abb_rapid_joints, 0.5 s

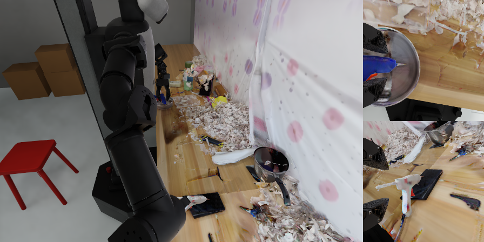R joints -14 -84 62 -34 -94 74 84, 152 -599 139, 45 62 -64, -71 -19 -68, 53. L joints 66 73 16 -144 7 45 -34, 138 272 32, -1 -31 -95, -97 -22 8, 45. Camera 115 -909 742, 10 79 -61, 99 -13 0
T_ROB_R: MoveAbsJ [-13.7,-83.6,62.2,-34.3,-94.1,74.3,84.1], vmax, fine, tool0;
T_ROB_R: g_MoveTo 52.7;
T_ROB_L: MoveAbsJ [66.3,72.5,16.3,-144.4,7.1,44.8,-34.1], vmax, fine, tool0;
T_ROB_L: g_MoveTo 44.7;

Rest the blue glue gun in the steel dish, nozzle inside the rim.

T_ROB_R: g_MoveTo 53.6;
T_ROB_L: MoveAbsJ [78.7,62.2,37.9,-154.4,1.2,46.6,-49.3], vmax, fine, tool0;
T_ROB_L: g_MoveTo 46.0;
